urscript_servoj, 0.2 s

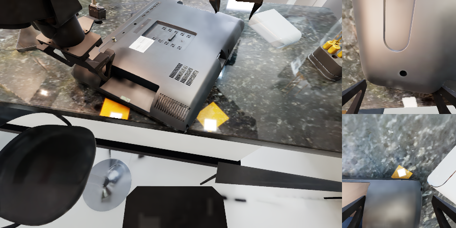R joints -95 12 109 -52 -112 -63 65, 748 -177 44, 17 -21 -96, -42 -90 12, 100. L joints 106 -48 -115 119 102 45 -70, 499 229 38, 7 8 -99, -39 -91 -10, 100. Torso joints 44. Base. Camera 218 24 308, 50 0 -87, 0 -100 0
servoj([-1.6612, 0.2057, 1.9018, -0.9033, -1.9490, -1.0989, 1.1389]) # right
rq_move(0) # right
servoj([1.8481, -0.8304, -2.0156, 2.0806, 1.7779, 0.7906, -1.2208]) # left
rq_move(0) # left
set_torso([0.044])
set_base([0.000, 0.000, 0.0000])

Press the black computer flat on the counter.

servoj([-1.6546, 0.2209, 1.9139, -0.9058, -1.9488, -1.1094, 1.1458]) # right
rq_move(3) # right
servoj([1.8493, -0.8324, -2.0178, 2.0726, 1.7755, 0.7876, -1.2213]) # left
rq_move(2) # left
